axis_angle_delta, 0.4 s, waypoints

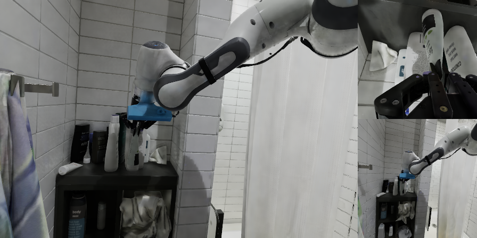R 701 266 168, 57 -10 -82, 18 98 0, 8. Camera -13 529 289, 84 -53 -7, -52 -85 9

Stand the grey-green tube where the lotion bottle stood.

position: -1.8 -7.1 1.8; rotation: 0.00 -0.01 -1.00 26.1; gripper: 0.0
